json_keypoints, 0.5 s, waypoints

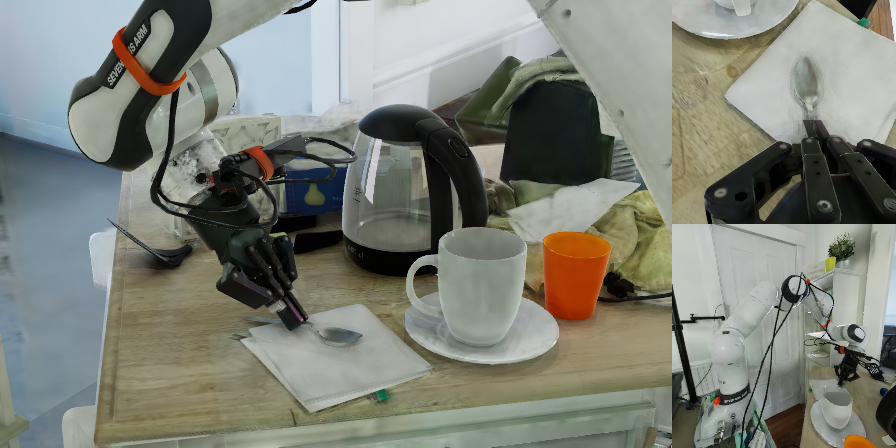R 472 -207 20, -65 0 -76, 0 100 0, 6. Camera 34 573 498, 41 -83 -38, -90 -44 0
{"arm": {"points": [550.4, -207.3, 111.2, 472.5, -220.2, 19.9, 472.5, -194.4, 19.9]}}

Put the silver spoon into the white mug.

{"arm": {"points": [468.4, -223.5, 275.2, 445.7, -231.0, 157.2, 442.8, -211.2, 158.2]}}
